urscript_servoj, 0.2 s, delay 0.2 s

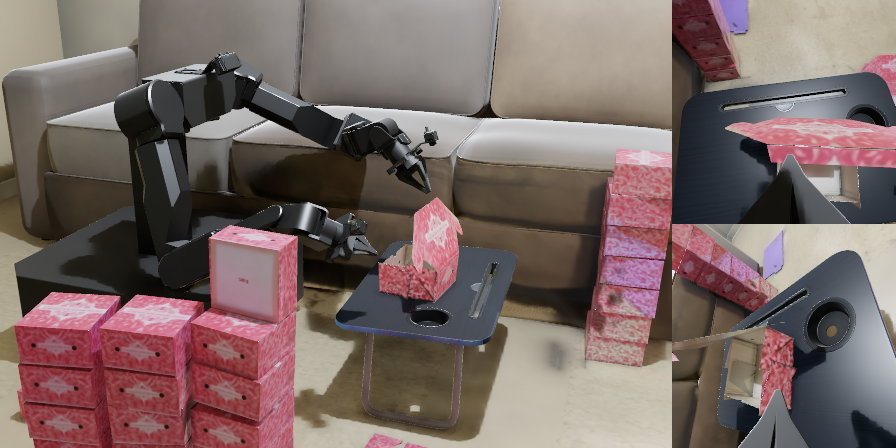R joints -22 15 4 -99 -56 -25 61, 535 -192 400, 72 48 -49, -1 -71 -71, 0. L joints 64 -14 -66 87 42 55 -73, 593 44 483, 67 -8 -74, -11 -99 1, 0. Camera 992 -1665 1029, -32 88 -34, 94 34 0
servoj([-0.3842, 0.2531, 0.0699, -1.7231, -0.9823, -0.4446, 1.0641]) # right
rq_move(255) # right
servoj([1.1224, -0.2433, -1.1434, 1.5146, 0.7334, 0.9556, -1.2754]) # left
rq_move(255) # left

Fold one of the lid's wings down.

rq_move(254) # right
servoj([1.1937, -0.2486, -1.1304, 1.3350, 0.8706, 0.8457, -1.2003]) # left
